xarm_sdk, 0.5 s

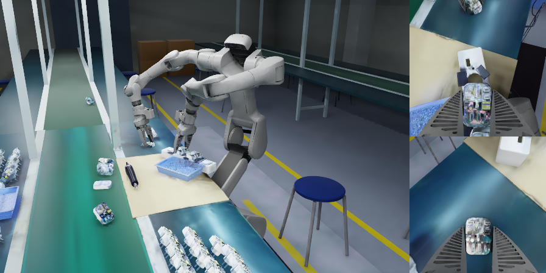R -26 -569 21, -6 28 -96, 98 22 0, 58. L 9 -260 70, 1 -31 -95, -98 18 -7, 61. Base. Camera 1380 1070 840, -72 -61 -34, -65 76 0
right.set_servo_cartesian([-26.2, -568.5, 21.5, 179.8, -16.5, 102.6])
right.set_gripper_position(408)
left.set_servo_cartesian([9.4, -259.6, 70.5, -175.7, -17.3, -101.8])
left.set_gripper_position(429)
base.move(0.0, 0.0, 0.0)

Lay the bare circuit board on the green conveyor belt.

right.set_servo_cartesian([-25.0, -567.8, 32.0, 180.3, -16.2, 102.0])
right.set_gripper_position(313)
left.set_servo_cartesian([9.1, -259.4, 66.7, -175.8, -17.2, -101.8])
left.set_gripper_position(384)
